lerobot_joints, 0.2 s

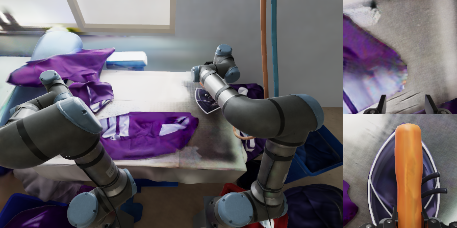R joints -79 -117 -86 -68 90 -21, 665 -302 138, -1 0 -100, 51 -86 0, 29. L joints -53 -102 -110 -58 90 231, 494 493 114, 0 0 -100, 25 97 0, 55. Camera -82 -28 992, 56 -2 -83, -1 -100 2
{"right_j1.pos": -79.4, "right_j2.pos": -117.0, "right_j3.pos": -85.7, "right_j4.pos": -68.1, "right_j5.pos": 90.2, "right_j6.pos": -20.6, "right_grip.pos": 33, "left_j1.pos": -53.3, "left_j2.pos": -102.1, "left_j3.pos": -110.5, "left_j4.pos": -57.6, "left_j5.pos": 90.0, "left_j6.pos": 230.8, "left_grip.pos": 62}

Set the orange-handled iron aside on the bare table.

{"right_j1.pos": -81.5, "right_j2.pos": -119.5, "right_j3.pos": -85.9, "right_j4.pos": -64.9, "right_j5.pos": 90.1, "right_j6.pos": -22.7, "right_grip.pos": 0, "left_j1.pos": -53.3, "left_j2.pos": -102.1, "left_j3.pos": -110.5, "left_j4.pos": -57.6, "left_j5.pos": 90.0, "left_j6.pos": 230.8, "left_grip.pos": 63}
